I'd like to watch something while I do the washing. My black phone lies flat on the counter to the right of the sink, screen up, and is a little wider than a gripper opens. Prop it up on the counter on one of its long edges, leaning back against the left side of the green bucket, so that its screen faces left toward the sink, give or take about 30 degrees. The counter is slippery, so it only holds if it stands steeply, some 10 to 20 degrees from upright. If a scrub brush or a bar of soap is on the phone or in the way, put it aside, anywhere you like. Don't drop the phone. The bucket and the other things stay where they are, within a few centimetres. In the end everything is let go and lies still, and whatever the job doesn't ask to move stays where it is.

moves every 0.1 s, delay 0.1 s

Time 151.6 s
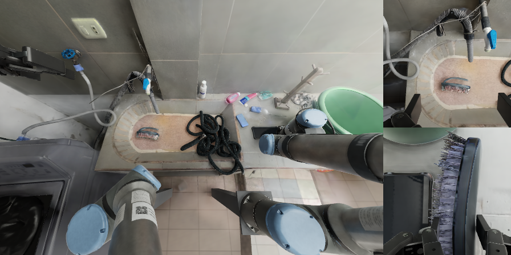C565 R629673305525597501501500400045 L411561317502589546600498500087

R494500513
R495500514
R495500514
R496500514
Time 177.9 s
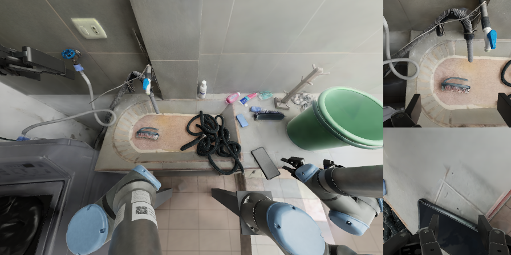C565 R629677274461576552535565432049 L411561317502589546600498500087

R506501488511497507500
R505501488511498507500
R506500488511497507500
R506500489511497507500
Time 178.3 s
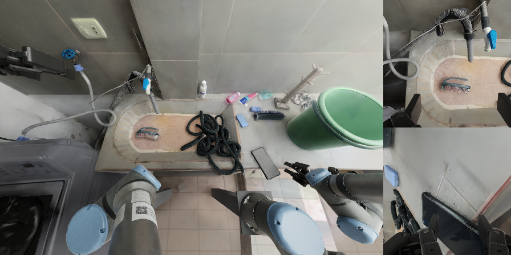C565 R631678270452564560530576443049 L411561317502589546600498500087

R506501488512497507500
R505502488513498508500
R504503488514497509500
R503504489513497509500
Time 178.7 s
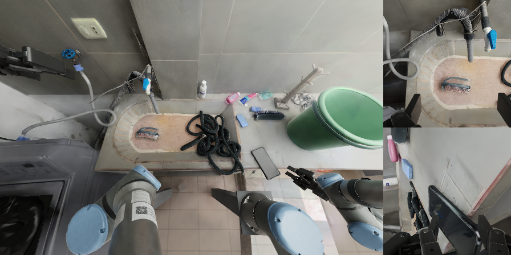C565 R633678265444549567524587457049 L411561317502589546600498500087

R501503493509498506500
R500504494509498505500
R498504495509498506500
R499505494511497506500
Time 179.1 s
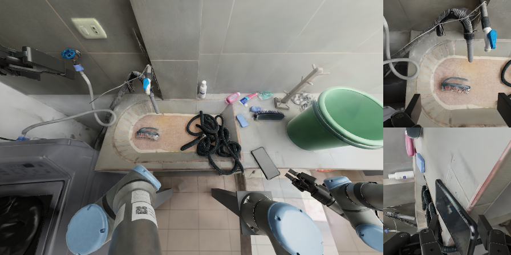C565 R633680263439535571518593469049 L411561317502589546600498500087

R498505495509498506500
R498505496508498505500
R498505496507499505500
R498504497507499504500
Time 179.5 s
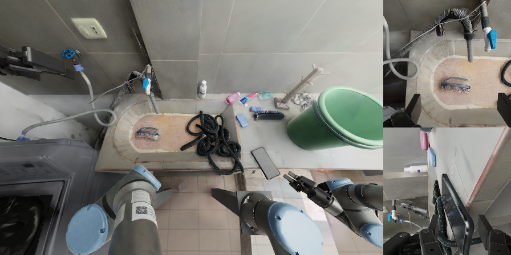C565 R632681261435523572512597480049 L411561317502589546600498500087

R499503498505499503500
R499503499504499503500
R499503499503499503500
R498503498504499503500
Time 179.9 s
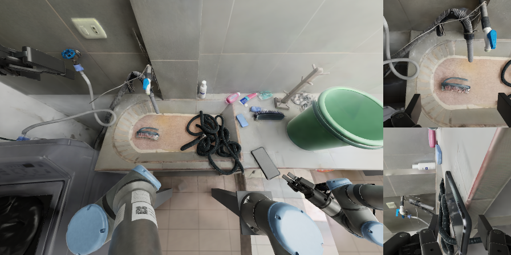C565 R632682260433517572509598485049 L411561317502589546600498500087

R498503498504499502500
R498503498504499502500
R499503498504499502500
R499502499503499502500
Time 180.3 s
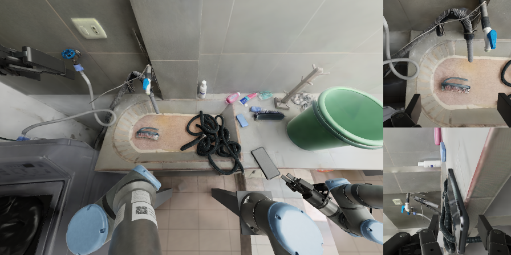C565 R631684260432511572506599491049 L411561317502589546600498500087

R499502499
R499502499502500502500
R499502499502499502500
R499502499503499502500
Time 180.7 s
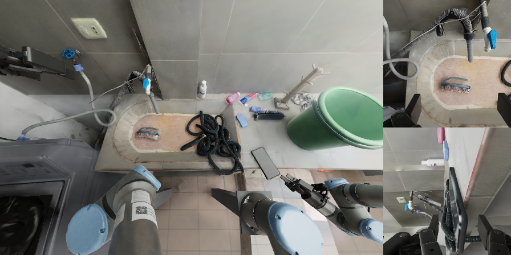C565 R631684259431507572504600494049 L411561317502589546600498500087

R498502499503499502500
R498502499503500502500
R499502499503500502500
R499502499502499501500
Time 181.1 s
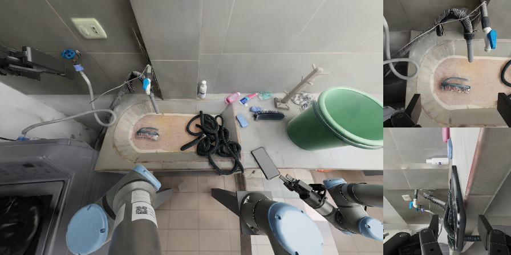C565 R630685259431503572502600497049 L411561317502589546600498500087

R499502499503499502500
R499501499
hold
hold
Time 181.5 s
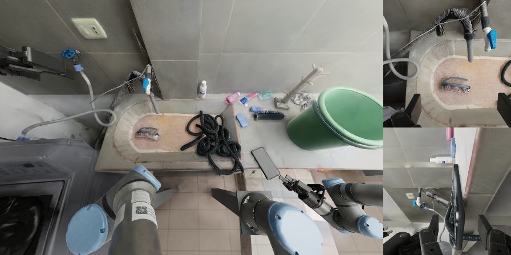C565 R630685259430500571500600500049 L411561317502589546600498500087

hold
hold
R496501501
R492501503
R488502505
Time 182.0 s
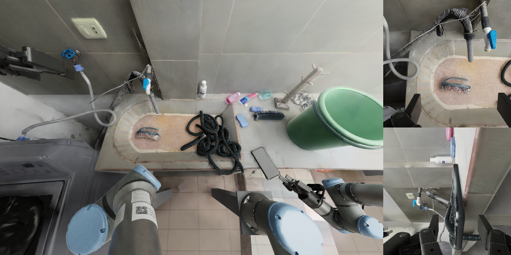C565 R629686259430500571500600500049 L411561317502589546600498500087

R488502506
R488501506
R488501506
R487501506500500500493
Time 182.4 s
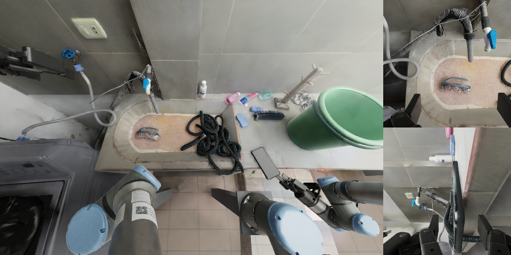C565 R624686261430500571500600500049 L411561317502589546600498500087

R488500506500500500493
R487500506500500500490
R489500506
R492500504
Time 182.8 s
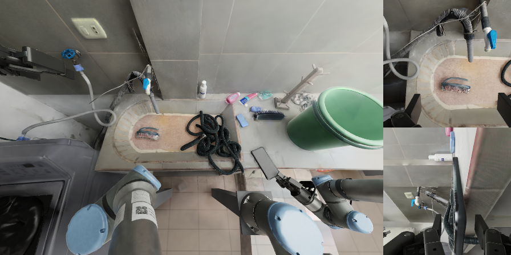C565 R620686263430500571500600500039 L411561317502589546600498500087

R494500504
R493500504
R493500504
R493500504
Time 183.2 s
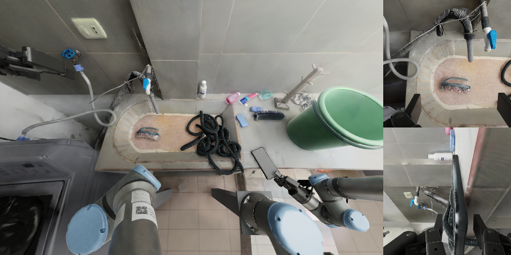C565 R617686264430500571500600500039 L411561317502589546600498500087

R494500504
R495500503
R498500501500500500461
R499500500500500500461
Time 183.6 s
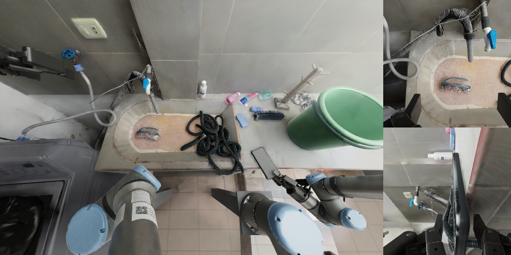C565 R616686265430500571500600500038 L411561317502589546600498500087

R500500500500500500462
R500500500500500500477
R500500501500500500487
R500500501500500500487
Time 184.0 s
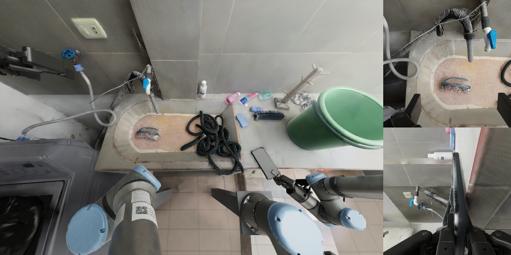C565 R616686265430500571500600500013 L411561317502589546600498500087

R500500500500500500487
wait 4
R500496500
R500493500
R500489500
R500488500
R500488500
R500490500
